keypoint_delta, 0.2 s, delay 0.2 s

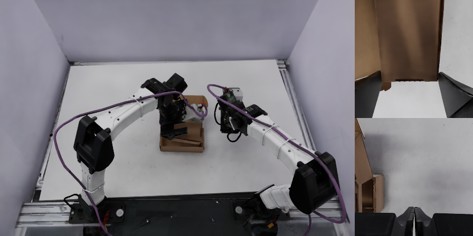R 182 839 463, 2 85 53, 100 -1 -2, 0. L -32 834 464, 34 94 -3, -2 -2 -100, 83. Camera 969, -1 85 52, 100 1 0

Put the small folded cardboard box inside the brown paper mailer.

L501501502499502511500499497
